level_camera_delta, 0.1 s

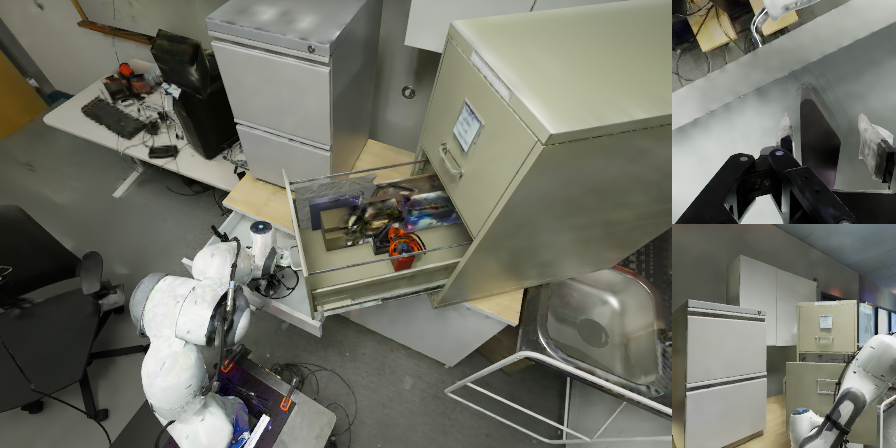R -260 1194 531, -6 99 -12, -62 5 79, 48. Camera 1116, 0 82 57, 100 0 0

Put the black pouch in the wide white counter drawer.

R500484502500501500501
